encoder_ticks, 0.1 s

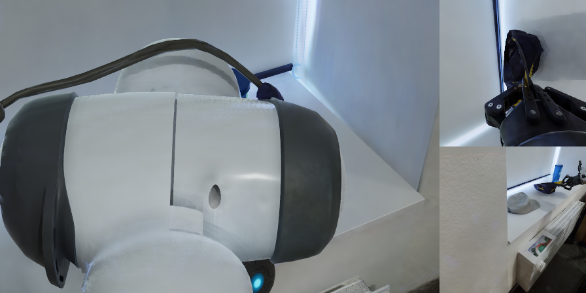R joints -23 30 7 -122 126 141 119, 656 -105 102, 82 30 -49, -49 -6 -87, 6. Camera -123 -2 919, 73 -24 -64, -32 -95 0
1782,2395,2125,658,3477,3655,3397,6

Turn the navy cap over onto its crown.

1789,2400,2123,660,3490,3668,3373,0
